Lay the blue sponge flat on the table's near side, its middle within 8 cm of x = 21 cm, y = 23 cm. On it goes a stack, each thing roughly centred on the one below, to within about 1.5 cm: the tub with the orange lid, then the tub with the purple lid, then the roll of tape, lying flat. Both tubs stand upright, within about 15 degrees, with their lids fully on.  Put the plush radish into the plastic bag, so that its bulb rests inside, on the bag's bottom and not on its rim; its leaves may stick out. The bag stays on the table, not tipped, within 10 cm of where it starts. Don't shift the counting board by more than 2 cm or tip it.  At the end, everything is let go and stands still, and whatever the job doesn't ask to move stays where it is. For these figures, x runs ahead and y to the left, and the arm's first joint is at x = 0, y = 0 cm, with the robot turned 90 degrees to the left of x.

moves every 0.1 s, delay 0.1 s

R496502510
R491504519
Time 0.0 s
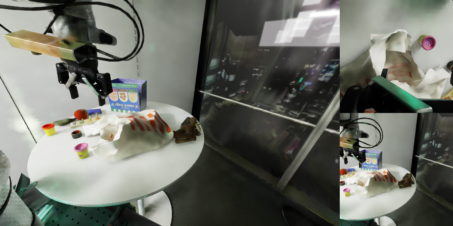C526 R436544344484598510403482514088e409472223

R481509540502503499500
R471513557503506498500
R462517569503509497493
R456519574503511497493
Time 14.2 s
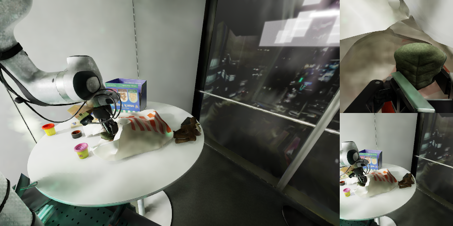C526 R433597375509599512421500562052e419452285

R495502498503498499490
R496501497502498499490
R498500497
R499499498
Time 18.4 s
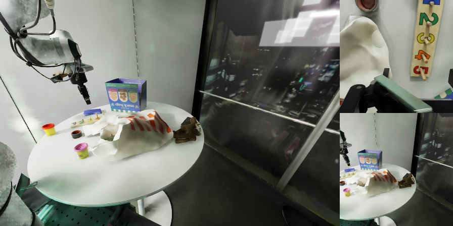C526 R379575424506600508438498578084e420465319

R450543580493509505500
R452545578494509505500
R459545569494508504500
R465544562495506503500
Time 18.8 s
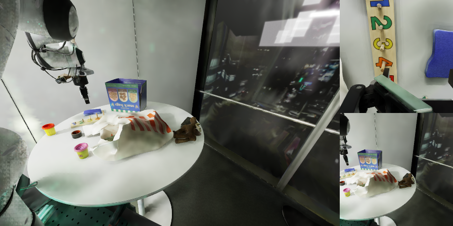C526 R365584444502600504444498583084e414484339

R475538549496504503500
R483532540498503502500
R491523527
R496517516
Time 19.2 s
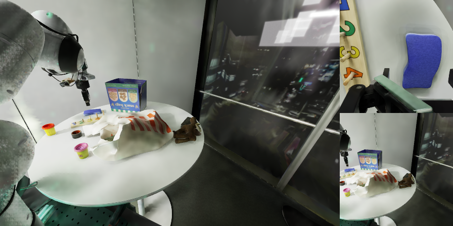C526 R357592455501600501448500585084e406502349

R499513509
R500511505
R501511503
R501511502
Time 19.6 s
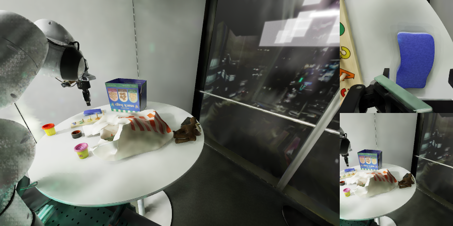C526 R356593459500600502450499586084e404508350

R500510503
R500506504
R500501503
R500498502
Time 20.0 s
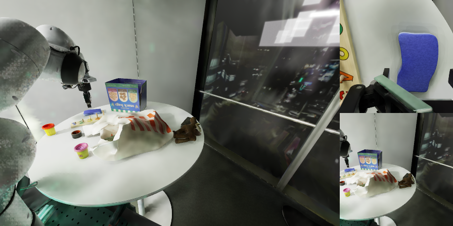C526 R356597459501600500449501586084e403512351

R500496500
R499497499
R499498498
R498499497
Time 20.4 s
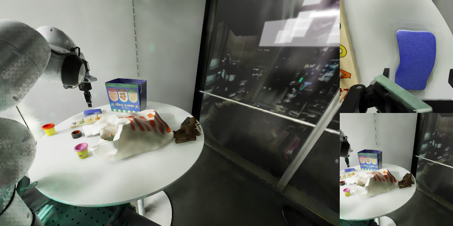C526 R357596460501600500448500586084e403513351

R499500497
R500500498
R501500498
R501500498
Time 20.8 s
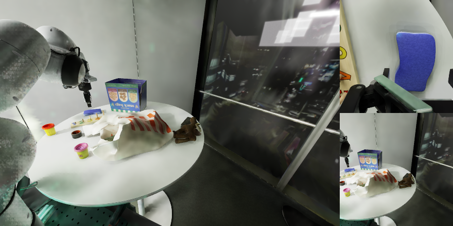C526 R356596460500600500448500586084e403513351

R501500498
R501500498
R501500498
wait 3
R501498500
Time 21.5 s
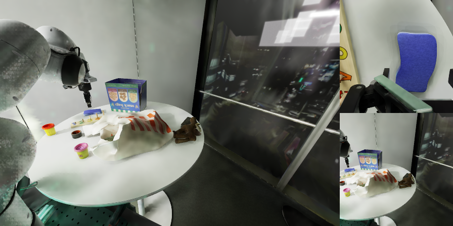C526 R356596459500600499448501586084e403512351

hold
hold
hold
hold
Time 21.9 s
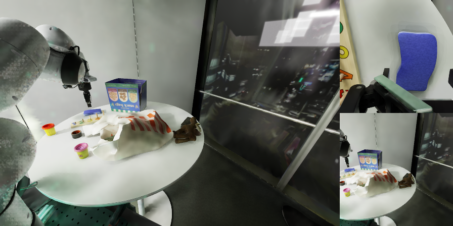C526 R356596459501600499448501586084e403512351

hold
R498506505500502501500
R497512509500504501500
R497519509500504501500
R496526509501503500500
R495531507
R493532508
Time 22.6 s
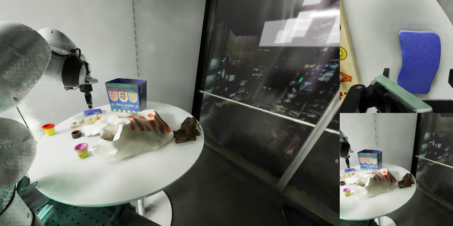C526 R357600459500600498449502586084e403514352

R493529509502502501500
R493526509502502501500
R494517510502502501500
R494511511503502501500
